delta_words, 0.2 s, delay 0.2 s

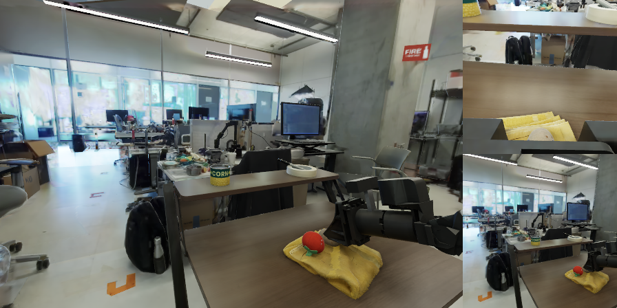R 275 300 494, -49 34 80, 86 0 52, 24. Camera 342, 1 18 98, 100 -3 0

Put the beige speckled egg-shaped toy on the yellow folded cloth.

R down 2 near 1 tipaway 0 open 27
